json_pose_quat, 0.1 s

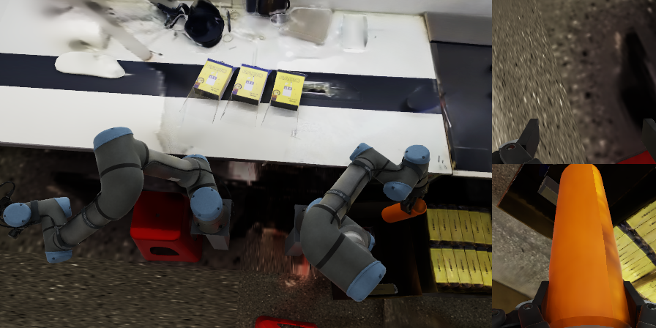R 63 -580 166, -31 -33 -89, 73 -69 0, 64. L -99 943 111, 9 46 -88, 95 -31 -7, 88. Camera -328 45 1475, 37 3 -93, 8 -100 0
{"right": {"position": [0.063, -0.580, 0.166], "rotation": [0.091, 0.893, 0.386, -0.215], "gripper": 0.064}, "left": {"position": [-0.099, 0.943, 0.111], "rotation": [0.167, -0.791, -0.561, -0.177], "gripper": 0.088}}

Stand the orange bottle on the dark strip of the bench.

{"right": {"position": [0.075, -0.568, 0.230], "rotation": [0.122, 0.866, 0.440, -0.207], "gripper": 0.024}}
